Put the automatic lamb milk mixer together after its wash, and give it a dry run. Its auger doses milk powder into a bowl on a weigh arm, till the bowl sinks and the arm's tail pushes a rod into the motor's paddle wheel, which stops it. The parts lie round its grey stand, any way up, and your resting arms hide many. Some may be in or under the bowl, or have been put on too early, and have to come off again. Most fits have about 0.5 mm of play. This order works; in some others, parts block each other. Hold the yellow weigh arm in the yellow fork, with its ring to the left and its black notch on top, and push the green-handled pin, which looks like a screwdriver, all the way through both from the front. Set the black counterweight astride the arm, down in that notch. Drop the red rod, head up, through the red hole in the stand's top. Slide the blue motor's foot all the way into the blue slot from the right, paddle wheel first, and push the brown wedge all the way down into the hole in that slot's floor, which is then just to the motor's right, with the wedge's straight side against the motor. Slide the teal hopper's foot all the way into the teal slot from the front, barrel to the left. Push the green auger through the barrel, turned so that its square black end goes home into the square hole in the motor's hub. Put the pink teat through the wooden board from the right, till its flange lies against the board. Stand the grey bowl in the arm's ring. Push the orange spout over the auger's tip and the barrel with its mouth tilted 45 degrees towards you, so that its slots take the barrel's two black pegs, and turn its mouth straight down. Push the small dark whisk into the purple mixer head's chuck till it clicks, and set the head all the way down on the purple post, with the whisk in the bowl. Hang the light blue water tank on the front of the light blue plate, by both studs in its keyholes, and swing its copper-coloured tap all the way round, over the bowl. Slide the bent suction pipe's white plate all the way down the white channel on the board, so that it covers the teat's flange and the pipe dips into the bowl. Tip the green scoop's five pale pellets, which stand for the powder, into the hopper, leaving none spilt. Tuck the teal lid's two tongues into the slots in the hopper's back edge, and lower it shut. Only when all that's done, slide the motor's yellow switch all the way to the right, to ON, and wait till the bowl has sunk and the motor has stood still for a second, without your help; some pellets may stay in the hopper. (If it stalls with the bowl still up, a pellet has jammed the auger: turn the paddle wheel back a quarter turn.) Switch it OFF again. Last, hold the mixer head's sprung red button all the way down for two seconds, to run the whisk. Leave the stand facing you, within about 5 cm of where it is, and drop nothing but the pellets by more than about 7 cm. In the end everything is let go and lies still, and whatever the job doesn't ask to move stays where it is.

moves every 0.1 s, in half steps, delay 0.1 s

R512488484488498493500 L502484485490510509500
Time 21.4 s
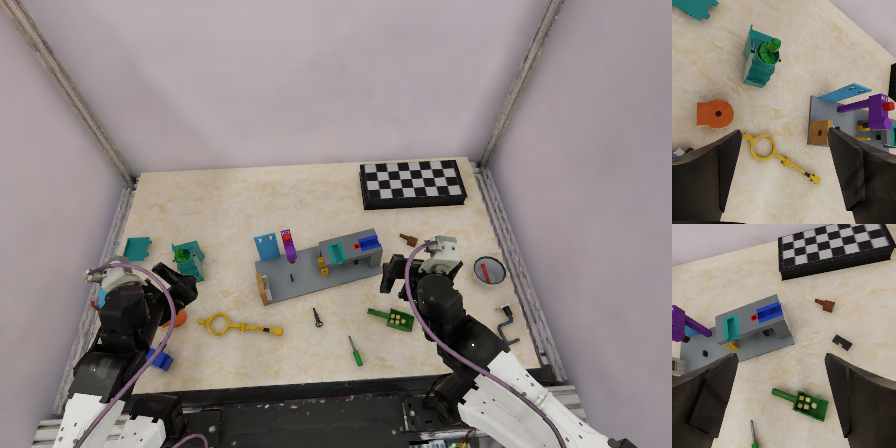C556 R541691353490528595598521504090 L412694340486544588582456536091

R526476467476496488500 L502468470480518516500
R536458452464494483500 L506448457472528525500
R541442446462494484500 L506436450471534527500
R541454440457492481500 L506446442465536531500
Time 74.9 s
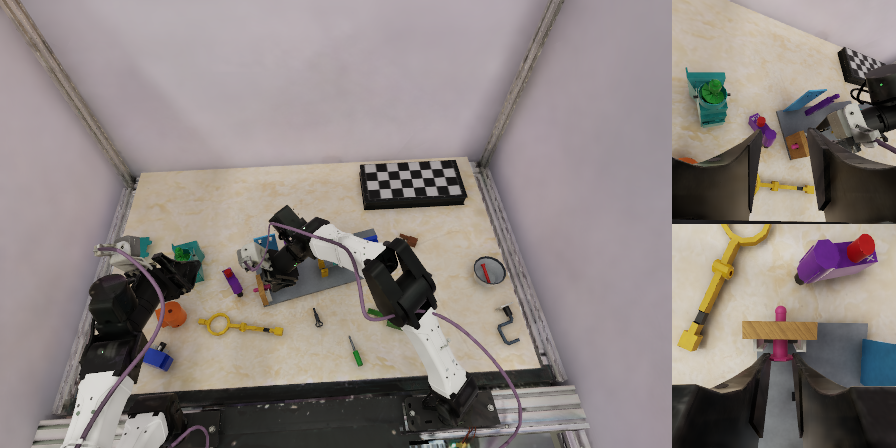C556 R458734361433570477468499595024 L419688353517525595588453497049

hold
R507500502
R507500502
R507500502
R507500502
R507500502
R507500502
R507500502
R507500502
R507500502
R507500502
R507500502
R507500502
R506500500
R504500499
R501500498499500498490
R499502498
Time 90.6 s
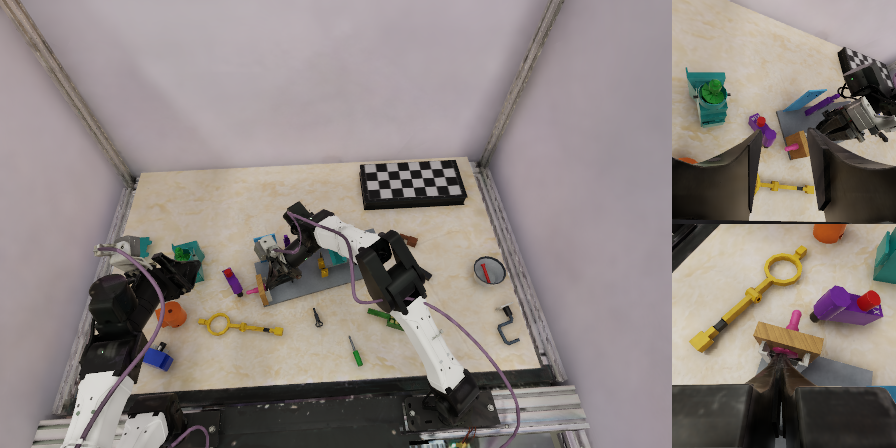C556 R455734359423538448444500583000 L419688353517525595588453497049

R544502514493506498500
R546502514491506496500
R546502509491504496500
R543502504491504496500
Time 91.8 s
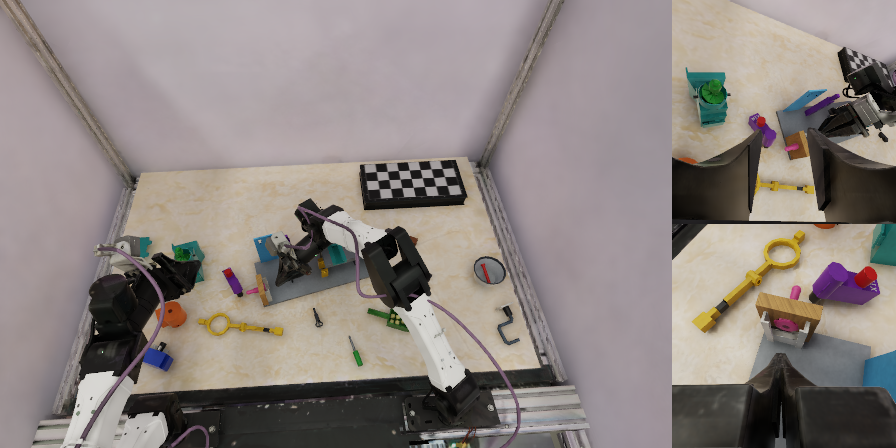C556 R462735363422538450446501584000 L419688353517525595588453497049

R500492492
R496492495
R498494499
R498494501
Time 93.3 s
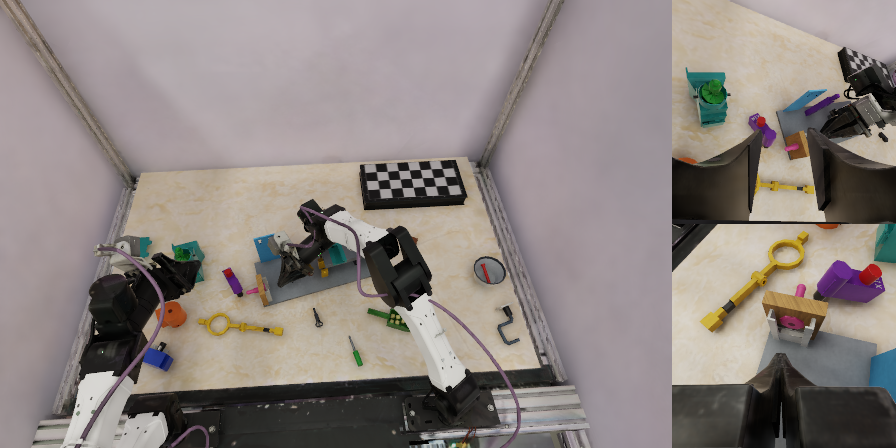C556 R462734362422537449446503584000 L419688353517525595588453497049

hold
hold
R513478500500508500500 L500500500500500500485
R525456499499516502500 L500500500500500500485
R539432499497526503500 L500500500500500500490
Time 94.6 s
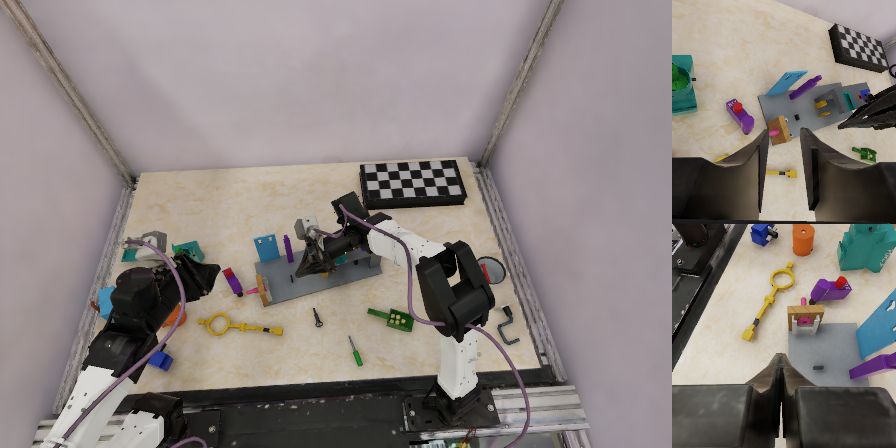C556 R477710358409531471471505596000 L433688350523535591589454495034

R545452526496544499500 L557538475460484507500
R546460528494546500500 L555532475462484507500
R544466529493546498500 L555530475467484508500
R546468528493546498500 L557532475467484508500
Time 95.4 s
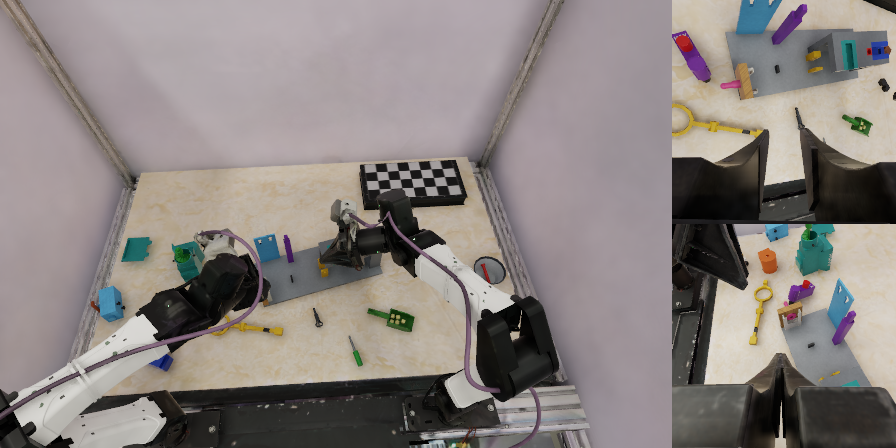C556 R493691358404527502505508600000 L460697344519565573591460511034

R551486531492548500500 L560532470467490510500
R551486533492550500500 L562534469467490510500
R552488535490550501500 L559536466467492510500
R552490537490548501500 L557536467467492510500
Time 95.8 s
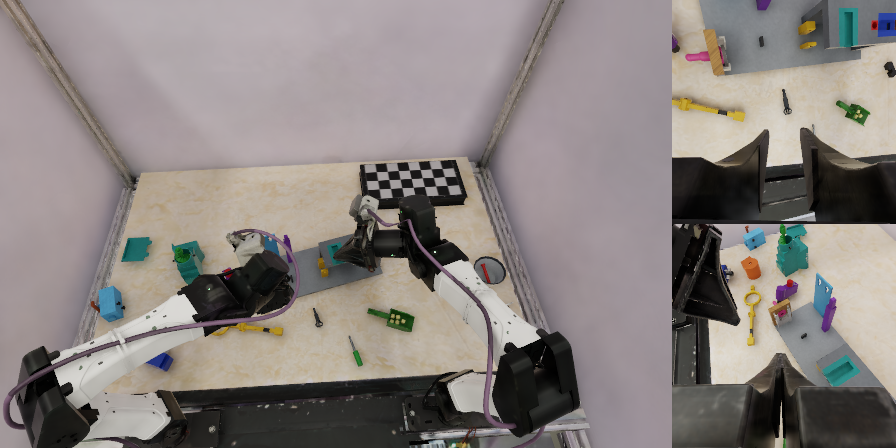C556 R501685357405526519522511597000 L473701341517576563592465518034

R555496538490550501500 L560538464465494510500
R556502536490550501500 L563542461464496511500
R556506534488550501500 L563544459462498511500
R558508533488550501500 L562548455460498512500
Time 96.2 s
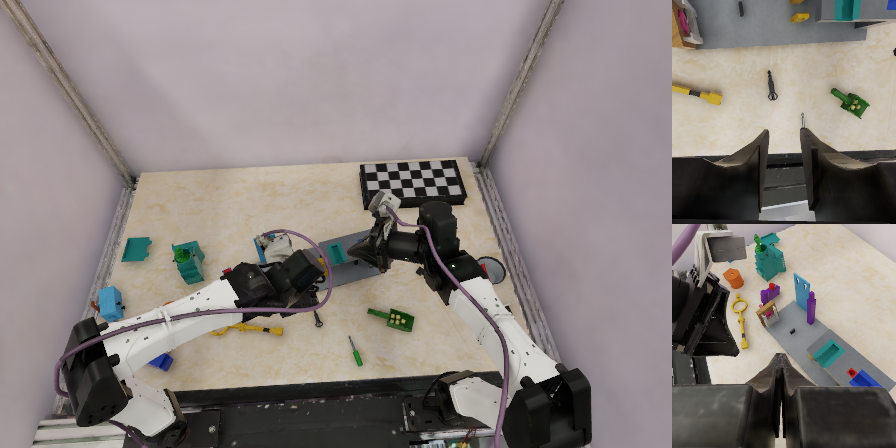C556 R509681357410524535539513591000 L485705339514584552592470523034

R562512534486552502500 L559550453457498510500
R560518534485550500500 L553548453458498512500
R564520533484552503500 L550554450456500513500
R568522534484554503500 L547560449452500514500
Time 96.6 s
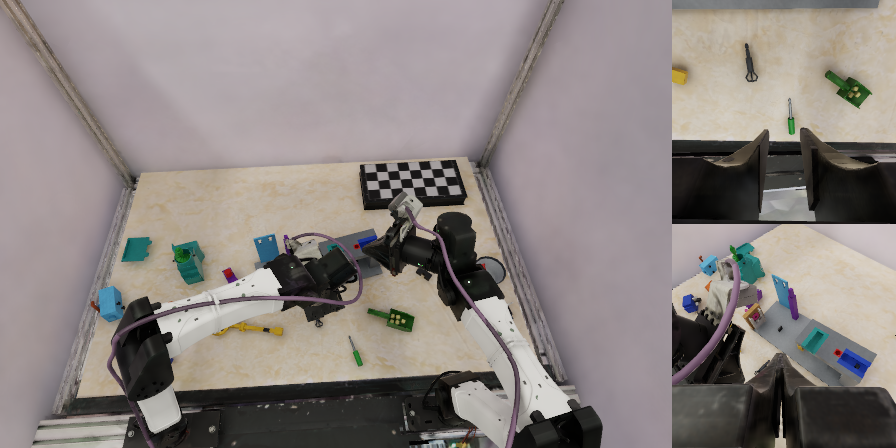C556 R517678357417523551555516582000 L498712336513592538593476528034

R564526533484550503500 L535554450456502513500
R570530534484554503500 L532562451452500514500
R577534534484558503500 L527568450448502515500
R564536533486548502500 L514550456458500512500
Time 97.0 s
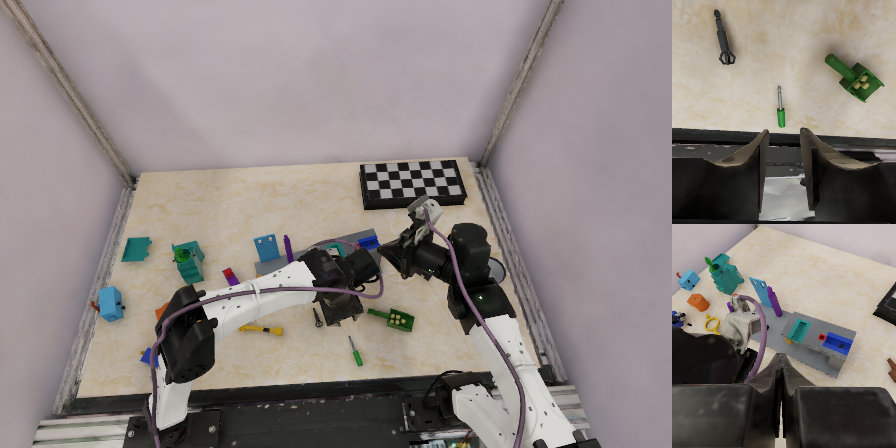C556 R526678357428523565569520570000 L507720334511597521593483531034

R570538532487552504500 L504564457453500516500
R576540532487556504500 L491568457449500517500
R565540531487548504500 L490550467458500514500
R570540532488550503500 L481534472468500513500
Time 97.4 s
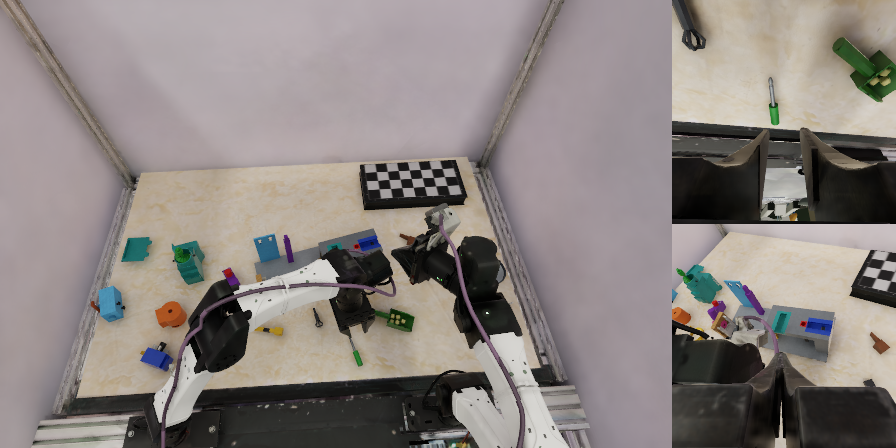C556 R534682357441525577580523555000 L513730330509600503594491532034

R566540533490548503500 L467510474479500513500
R567544530490548503500 L471492479486500508500
R563542530490544503500 L475492485490502507500
R557534529493540504500 L475492485490502509500
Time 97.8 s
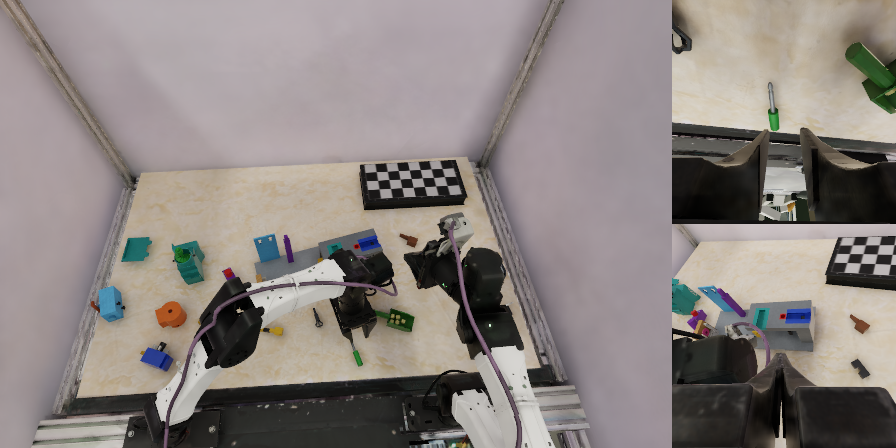C556 R541686357453527584588526540000 L513734329507600496594495533034

R550530529495534504500 L475492486492502509500
R543528527494532502500 L480494489493502506500
R541522527496528501500 L488496493
R539520526496528501500 L493496498
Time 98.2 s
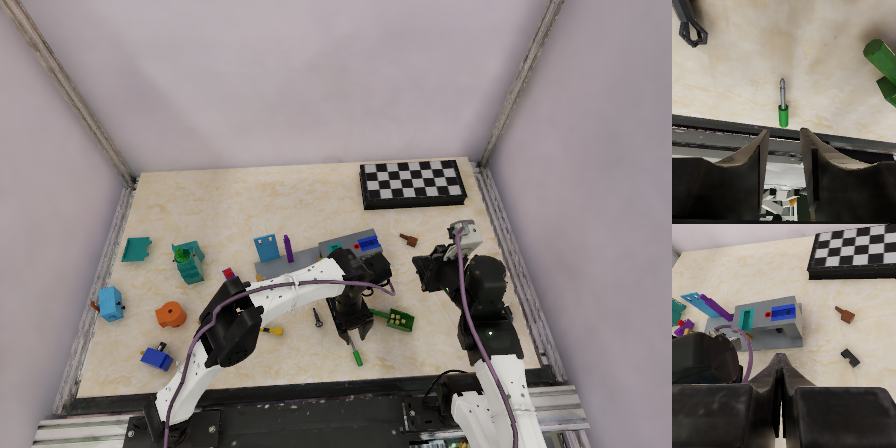C556 R546688356462527588591528531000 L511734327504600492594499533034

R539524526496526501500 L498496499
R539524526496526501500
R533518526498524501500
R528512525498520501500
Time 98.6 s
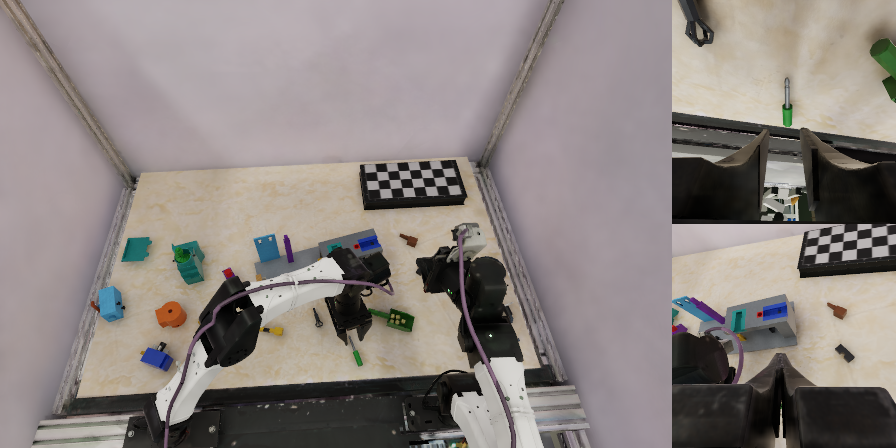C556 R549690357467529590592529525000 L510733327503600491595500533034

R524508524500518500500
R522508525500516500500
R520508525500516500500
R519508523500514500500
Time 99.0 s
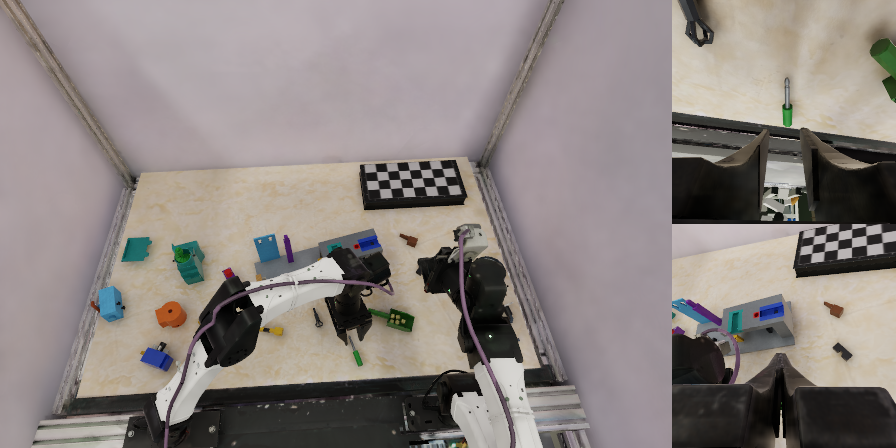C556 R549691357469529590593529523000 L510733327503600491595500533034

R517506522500512500500
R514500519502510499500
R510494512504506499500
R506492507
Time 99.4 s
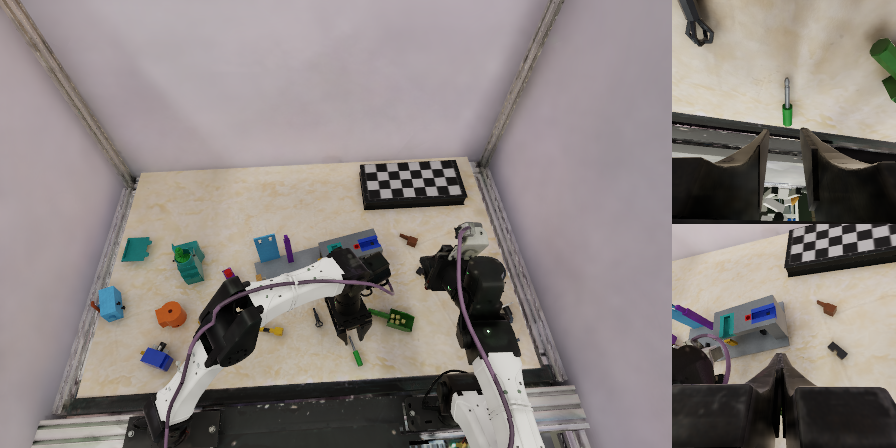C556 R551693359473531591594529518000 L510733327503600491595500533034

R501494502
hold
hold
R497502497
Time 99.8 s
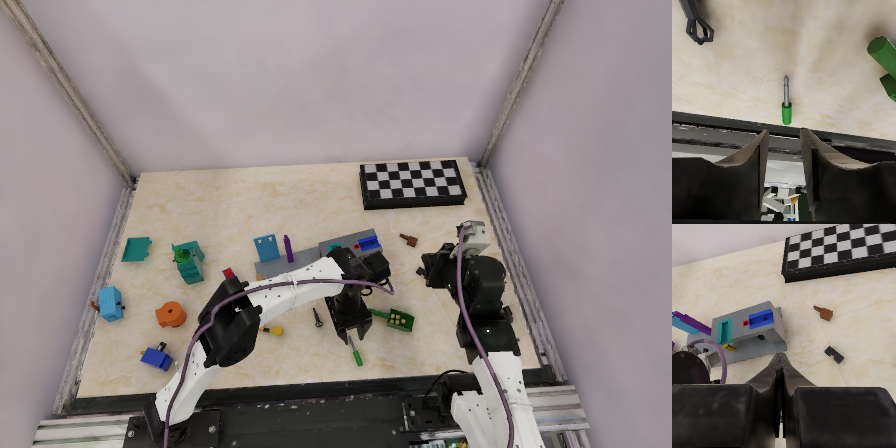C556 R552691360475529592594529517000 L510733327503600491595500533034

R497502497
R497502497
R497502497
R498502499
R498504499
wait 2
L503520497501498502500
L507534494502498501500
L507536494
L507538496
L512534499
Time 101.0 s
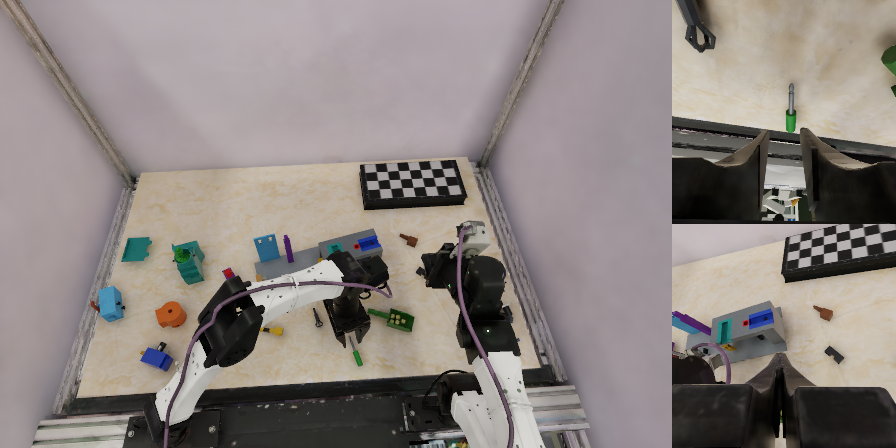C556 R552692360475529592594529517000 L509736326502600491594501533034

L512532499
L512532497
L510532497
L507534494
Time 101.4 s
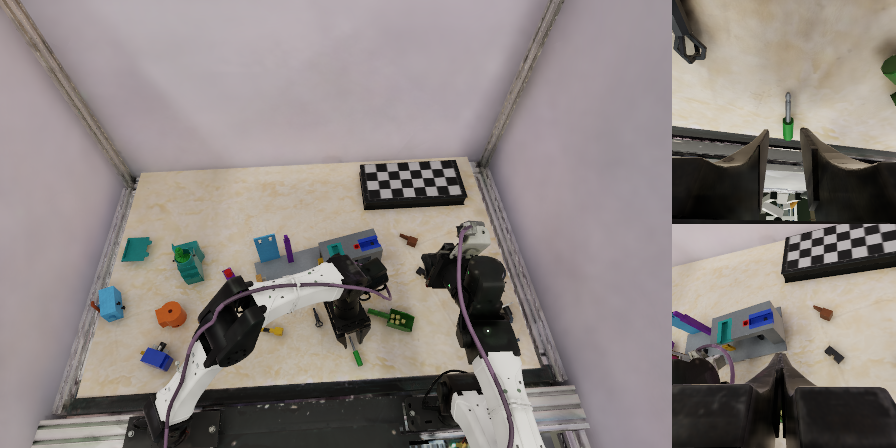C556 R552692360475529592594529517000 L510739327504600492594499533034

L507532494
L507536494
L506536492
L504536493
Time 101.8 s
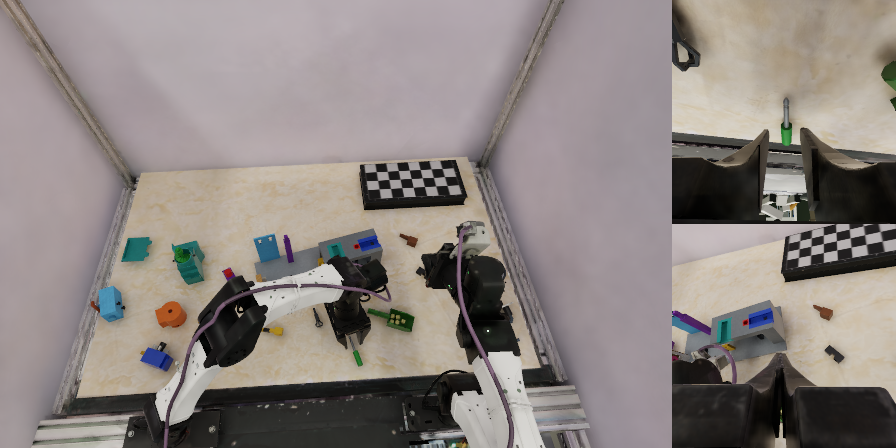C556 R552692360475529592594529517000 L510741327505600493594498534034

L504532491500500506500
L504528493500500506500
L502528491500500506500
L502528493500500506500
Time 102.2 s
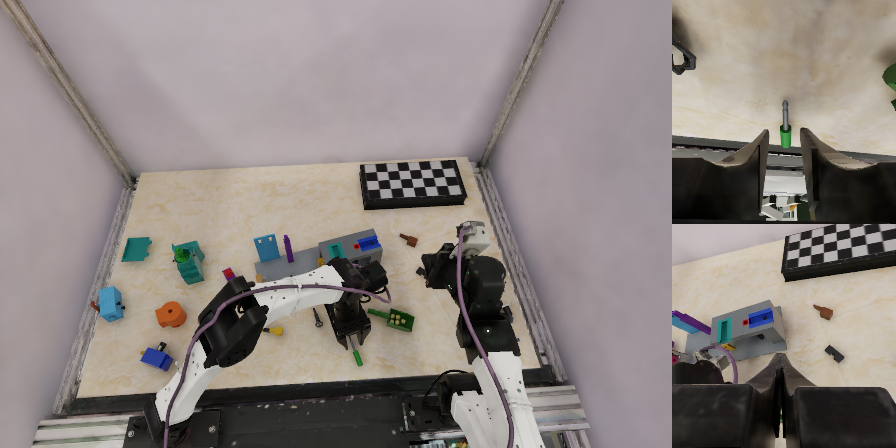C556 R552692360475529592594529517000 L510741327505600493594497533034

L502528493500500506500
L500528494500500506500
L499524496500500506500
L500514500
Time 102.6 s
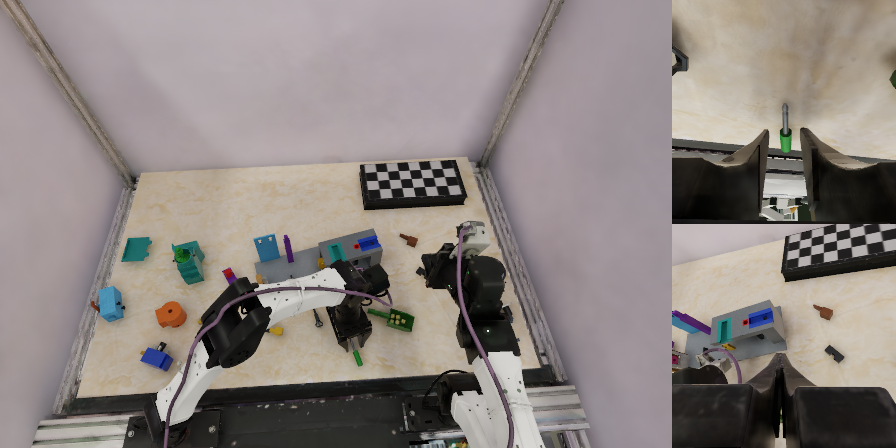C556 R552692360475529592594529517000 L511744326503600493594499533034

hold
L501496504
L503494503
L503494503
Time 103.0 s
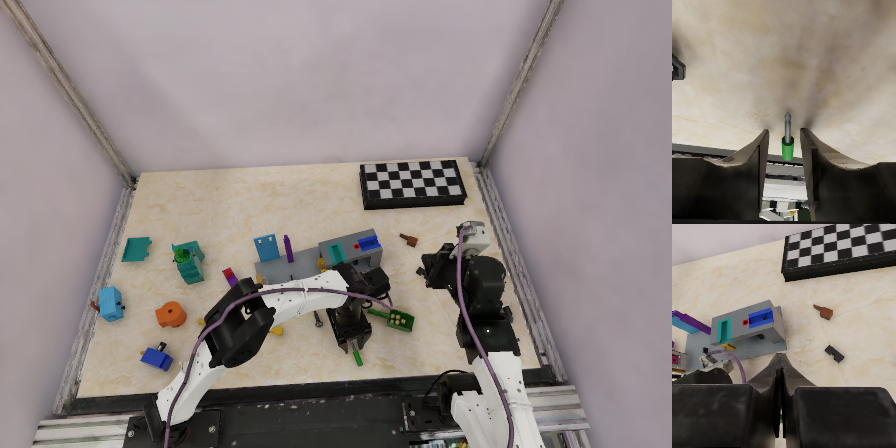C556 R552692360475529592594529517000 L510745326502600493594501533034

L503494503
L503494503
L503494503
L503494503
L503494503
L502496501
L501496502
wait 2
L500498500500500500466
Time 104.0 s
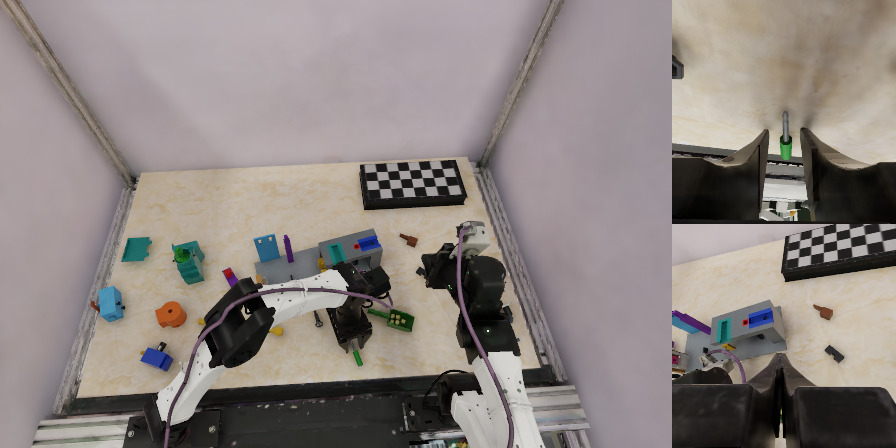C556 R552692360475529592594529517000 L511745326502600493594500533034

L500498500500500500466
L500498500499500498478
hold
hold
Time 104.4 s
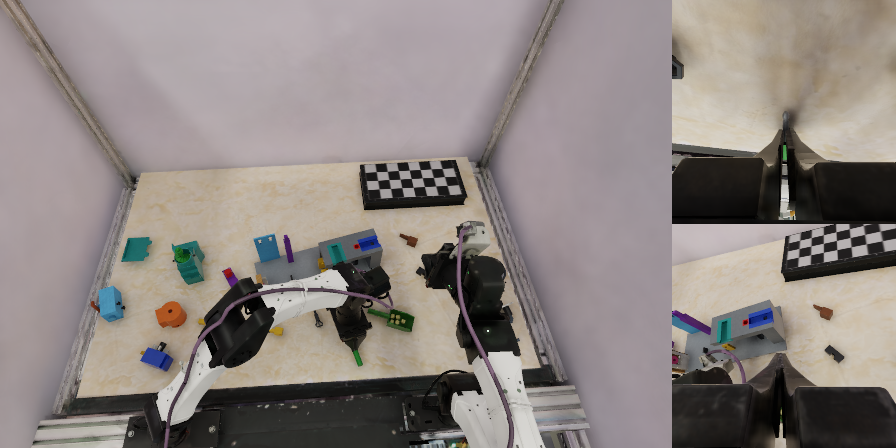C556 R552692360475529592594529517000 L511745326502600493594500533005

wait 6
L497498497
hold
hold
hold
R500498500500500500540 L498478499
R500500500500500500540 L498456499
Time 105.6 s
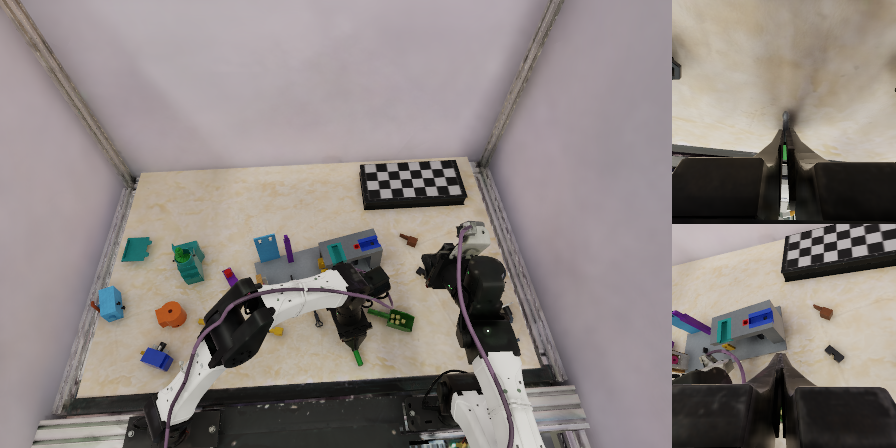C556 R552692360475529592594529517003 L511745326503600493594500533005

R500500500500500500534 L497446505
L498438513
L499442523
L495454526503500495496
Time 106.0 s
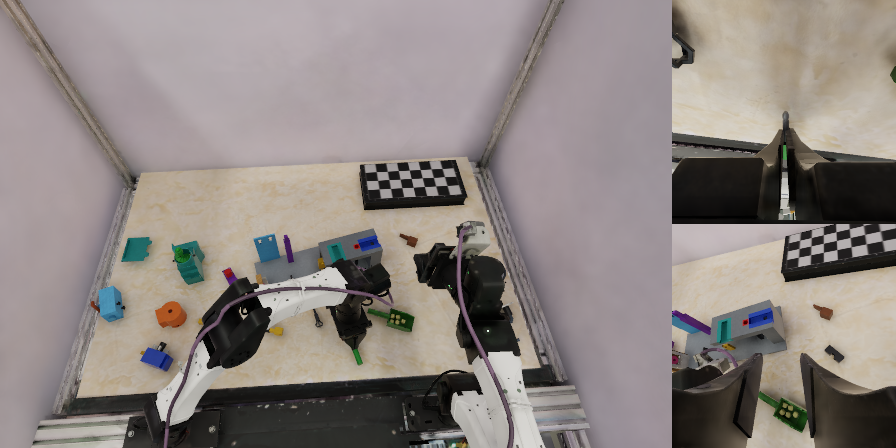C556 R552692360475529592594529517041 L511741326502600493594500533005

L487462533501502496496
L484464538502502493496
R475502485501500504500 L487462541502504491496
R448506472 L493458540504504491496
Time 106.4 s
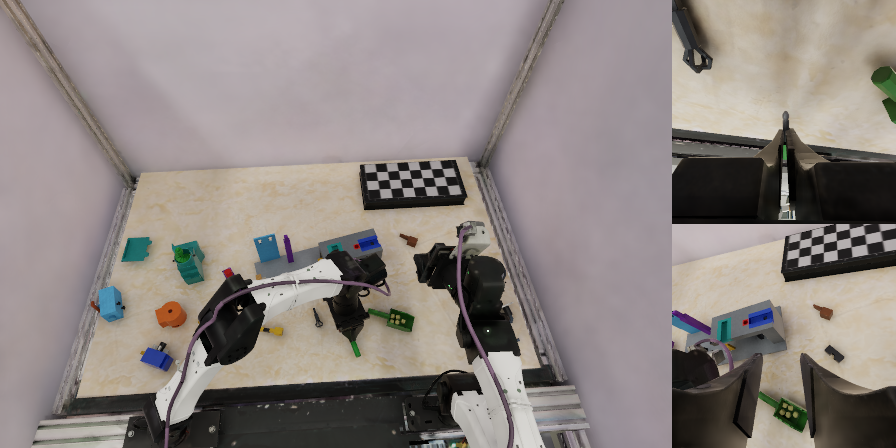C556 R552692360475529592594529517041 L509738330504600493594499534005

R428512461502500508500 L496456537503506489496
R429510456503506510500 L495450541504506486496
R447512461501516510500 L490448545506508486496
R456510465499520511500 L489444549506508486496
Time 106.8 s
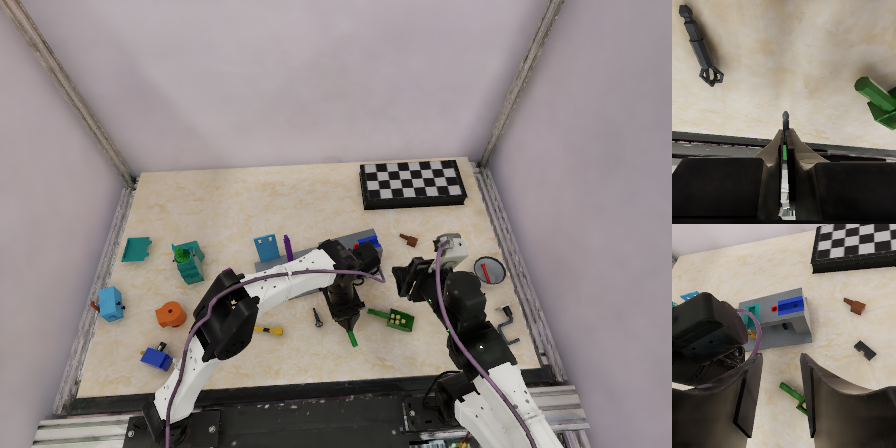C556 R538693352465526590591530527041 L507735335507600493594495533005

R459512468499524511500 L489440549508508483496
R461510468499526511500 L491438546509510483496
R464508469501526510500 L490440543508510483496
R462506471501528510500 L488434543511512480496
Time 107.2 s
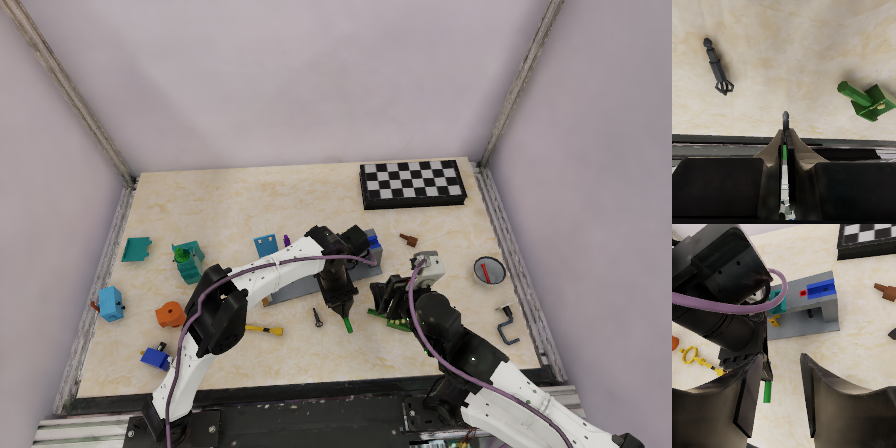C556 R525695343462526589590533529041 L504730342513599496594489532005

R459506474503528512500 L486432546512512478496
R457502475504528513500 L484430544512512478496
R453496474507526517500 L473426541514512475496
R451492475508526519500 L466426539515512473496
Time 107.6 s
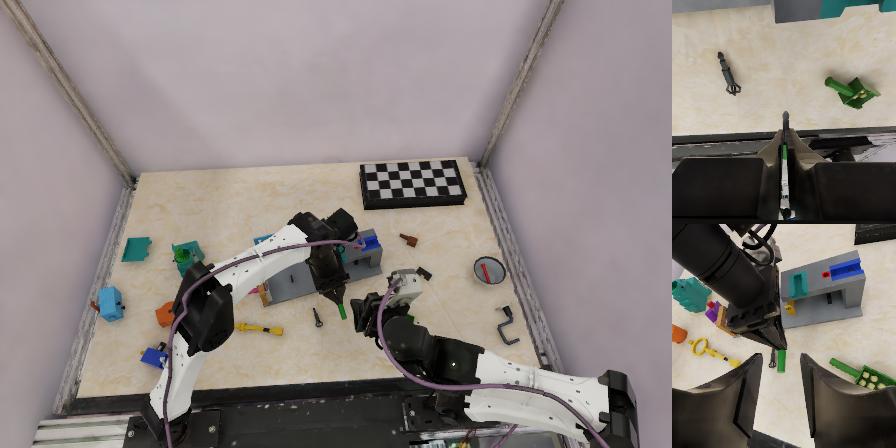C556 R515699336463527589590533528041 L501722348521598499594480529005

R449484475508524521500 L461428537517512472496
R441480478507522525500 L453432531519512472496
R436470481508520527500 L453436524521510471496
R433462486509518531500 L458446519521510471496
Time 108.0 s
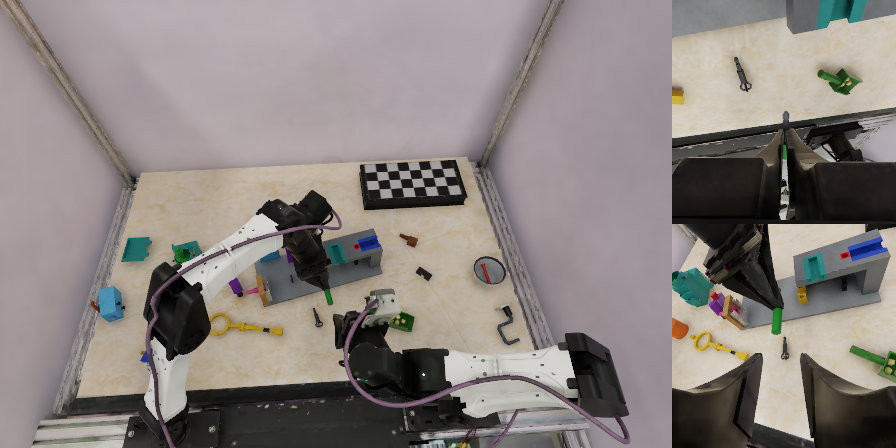C556 R506704329466526590591531526041 L493712352532595504591468525005

R448460492506516527500 L474456518518508476496
R459460508507516529500 L487462512519508478496
R464460519506514527500 L495470506520508482496
R465468523507512523500 L496478499518508484496
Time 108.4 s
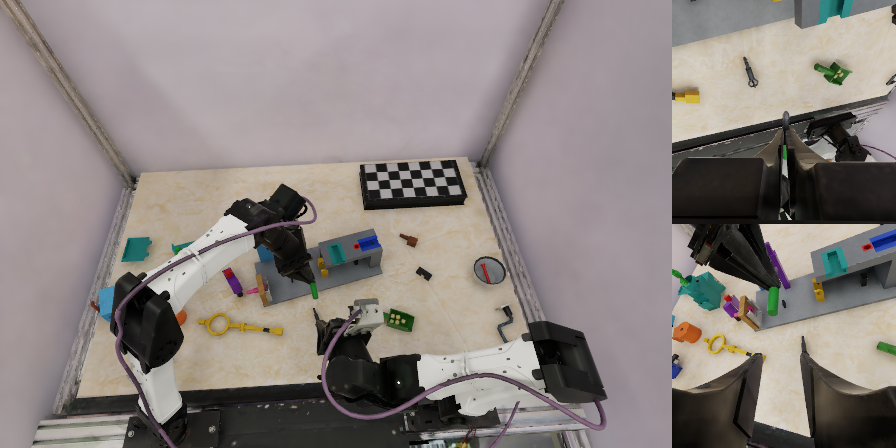C556 R497704327466522591590536524041 L486705352540591510588459522005

R467472522506510519500 L497474503516506485496
R473474522506510515500 L501472510516506485496
R477476521506508513500 L502478514515504487496
R478478519505506511500 L501484510513504488496
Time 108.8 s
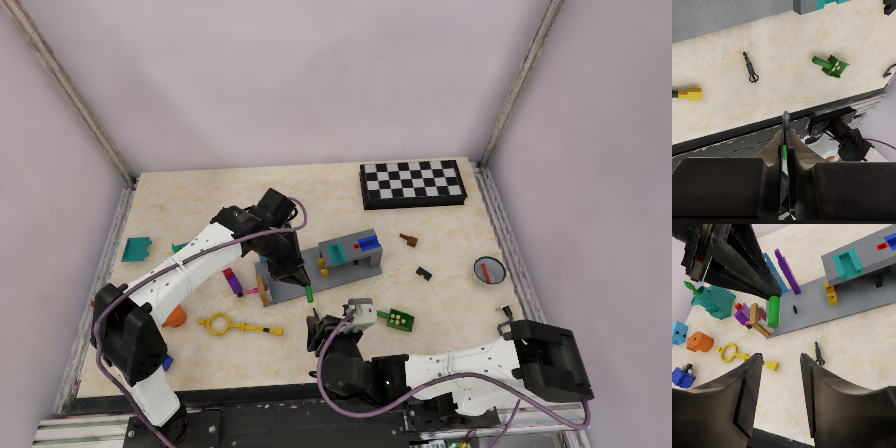C556 R493704329467519592588542523041 L483703350544589513587454519005

R480480518505506509500 L501484510514504490496
R480482516504506507500 L501482510514504490496
R483484513502504506500 L504482513512504490496
R486482510502504506500 L506486515510504491496
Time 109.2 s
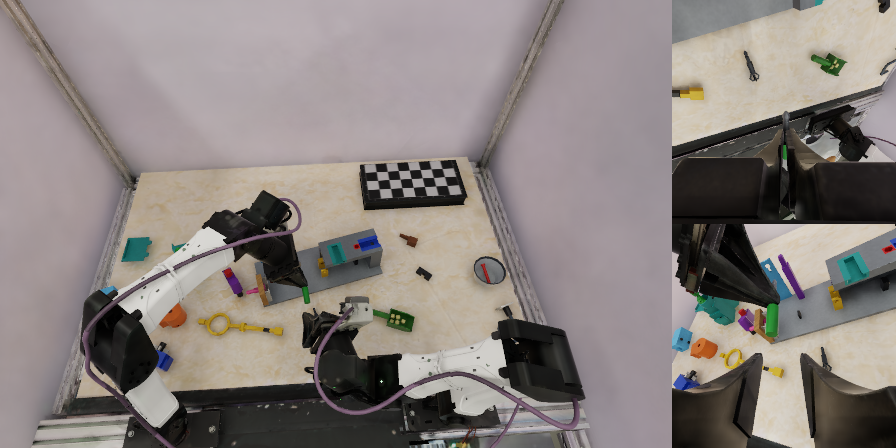C556 R490704331467516593587543523041 L482701349546587516586452517005

R488478508502504508500 L509492516508504491496
R490478507502502506500 L509496516507504494496
R490480507502502506500 L509496516507504494496
R492482507 L509494516507504494496
